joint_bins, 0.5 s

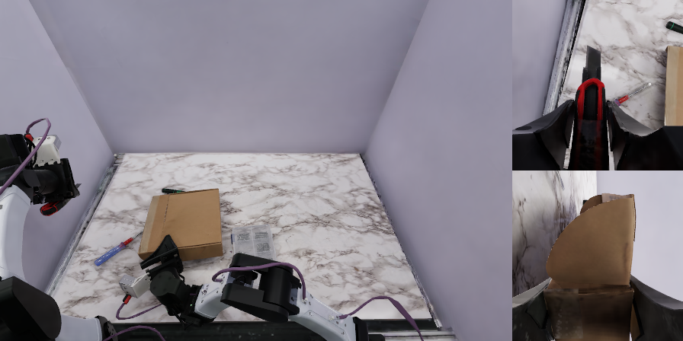R joints 77 138 77 54 44 -80, 263 204 82, 83 54 -13, 16 -1 99, 59. L joints 26 79 82 -47 9 7, 330 448 269, 70 18 -69, 25 -97 0, 32. Camera -126 -44 816, 70 -3 -71, -2 -100 2

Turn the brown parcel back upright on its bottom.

129 128 128 129 129 127 62 128 128 128 128 128 128 0
